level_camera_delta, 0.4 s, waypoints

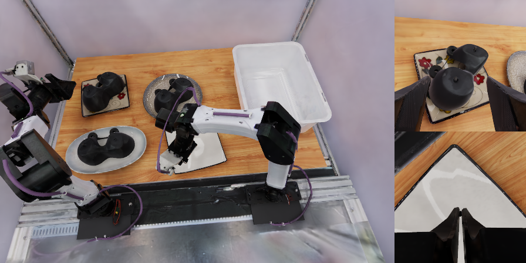R -59 772 316, -22 95 -23, -87 -8 49, 6. L -492 630 538, 16 14 98, 96 -26 -12, 69. Camera 847, -1 88 47, 100 1 0

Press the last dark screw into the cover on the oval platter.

R443465519479534528494 L500500500500500500501
